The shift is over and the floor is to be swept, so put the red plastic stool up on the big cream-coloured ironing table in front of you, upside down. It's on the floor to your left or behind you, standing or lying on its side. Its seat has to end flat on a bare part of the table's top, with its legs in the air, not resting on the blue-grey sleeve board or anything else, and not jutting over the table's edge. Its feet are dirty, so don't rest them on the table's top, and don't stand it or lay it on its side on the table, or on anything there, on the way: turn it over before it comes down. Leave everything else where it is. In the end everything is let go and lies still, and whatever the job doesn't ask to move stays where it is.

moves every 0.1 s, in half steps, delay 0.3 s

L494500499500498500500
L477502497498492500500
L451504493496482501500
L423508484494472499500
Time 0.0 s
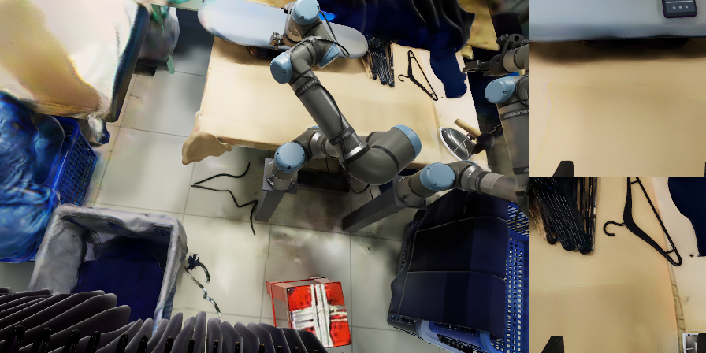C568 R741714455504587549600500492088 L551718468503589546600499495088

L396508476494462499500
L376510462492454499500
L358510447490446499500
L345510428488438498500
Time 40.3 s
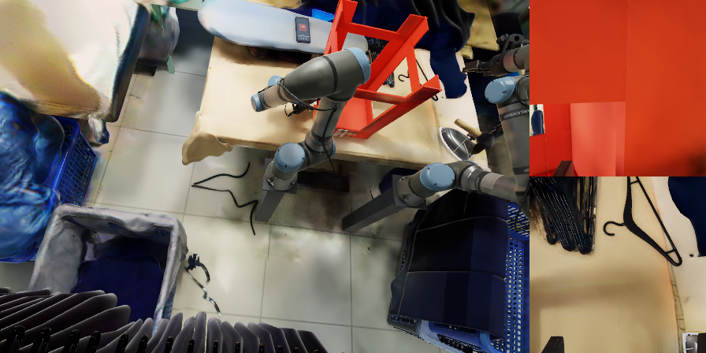C568 R741714455504587549600500492088 L614804467587550501450587500088

L456468500
L456468500
L456468500
L454468500
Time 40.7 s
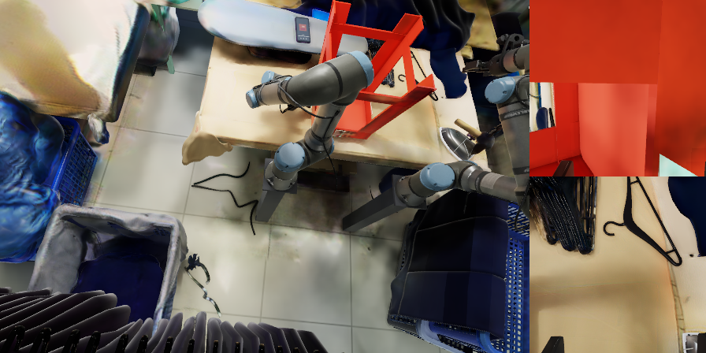C568 R741714455504587549600500492088 L606798467587550501450587500088

L454468500
L470480502
L486492502
hold
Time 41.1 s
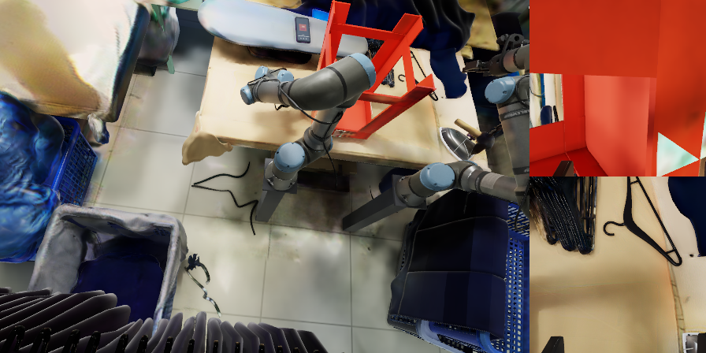C568 R741714455504587549600500492088 L598792467587550501450587500088

hold
hold
hold
hold
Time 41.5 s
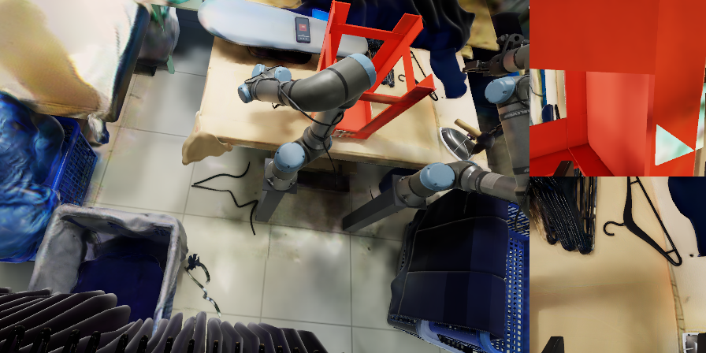C568 R741714455504587549600500492088 L595791467587550501450587500088

hold
hold
hold
hold
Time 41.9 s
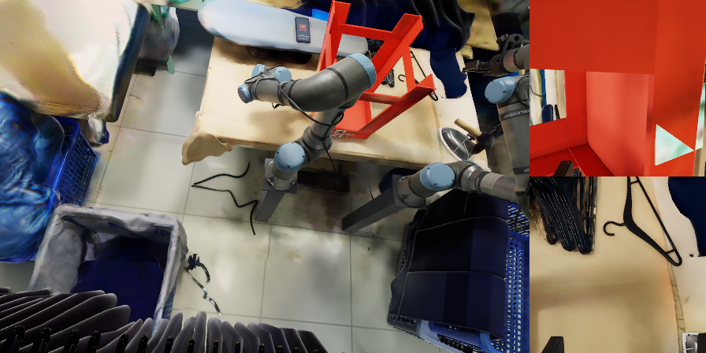C568 R741714455504587549600500492088 L595791467587550501450587500088

hold
hold
hold
hold
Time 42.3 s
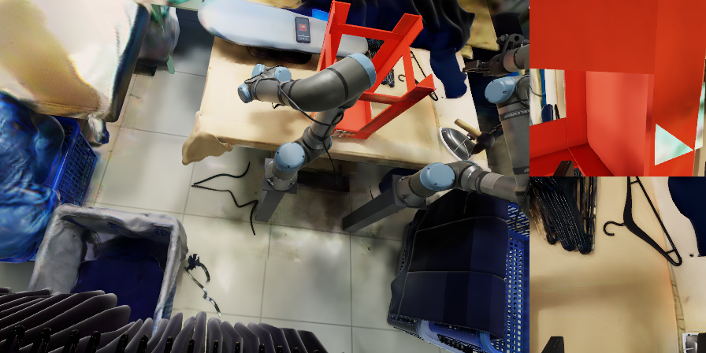C568 R741714455504587549600500492088 L595791467587550501450587500088

done
